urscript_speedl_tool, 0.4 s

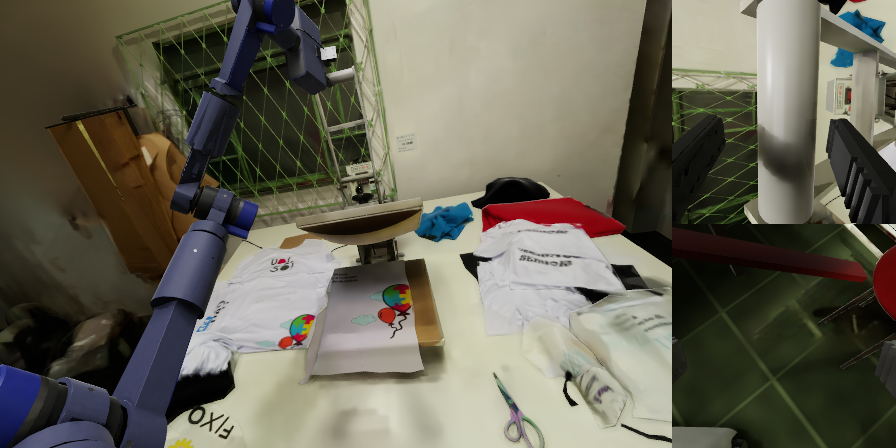R 559 877 -100, 44 80 42, 68 1 -73, 82. L -21 2 872, 36 49 79, -7 87 -50, 45. Base. Head 48 31. Camera 775, -10 42 90, 98 22 0

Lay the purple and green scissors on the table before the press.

speedl(in_tool([0.000, 0.000, 0.000, 0.00, 0.00, 0.00]), a=5) # right
rq_move(0) # right
speedl(in_tool([0.005, -0.020, -0.135, 0.02, 0.01, 0.00]), a=5) # left
rq_move(113) # left
set_base([0.000, 0.000, 0.000])
set_head([0.00, 0.00])
